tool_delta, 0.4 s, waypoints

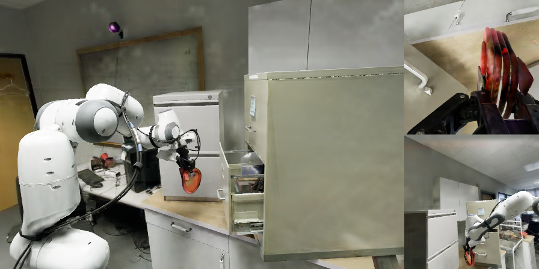R -86 449 1014, 25 95 17, -72 7 70, 25. Camera 752, -1 24 97, 100 5 0

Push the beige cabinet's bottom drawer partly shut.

R461551622513500563475
